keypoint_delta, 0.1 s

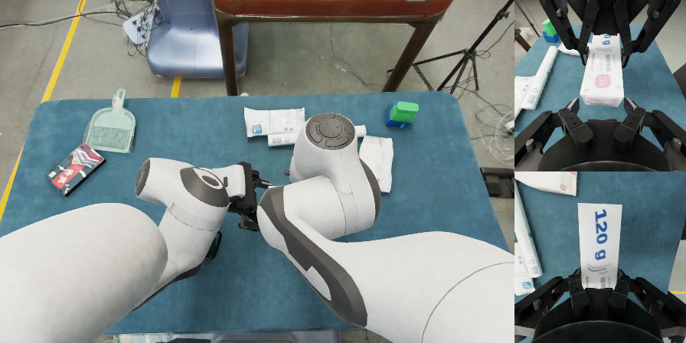R 100 711 221, 0 100 0, 0 0 -100, 56. L 23 740 221, 70 71 6, 9 0 -100, 82. Camera 864, -1 92 38, 100 1 0

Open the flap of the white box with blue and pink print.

R500500500500500495500500504 L501501494499498518503499480
